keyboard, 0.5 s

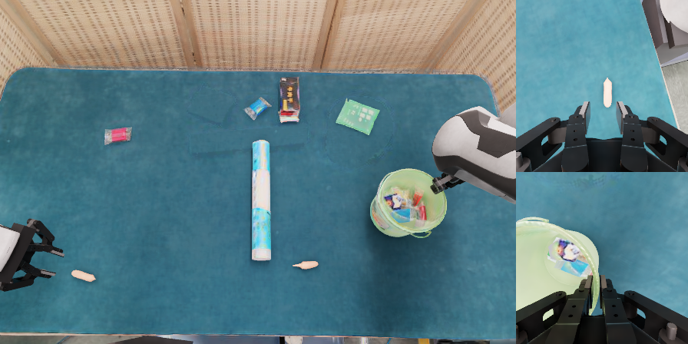R 407 745 261, -9 99 -4, 90 10 43, 8. L -414 753 97, 28 96 -8, -26 0 -96, 32. Camera 872, 1 93 36, 100 -1 0

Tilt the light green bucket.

R> r1 x8
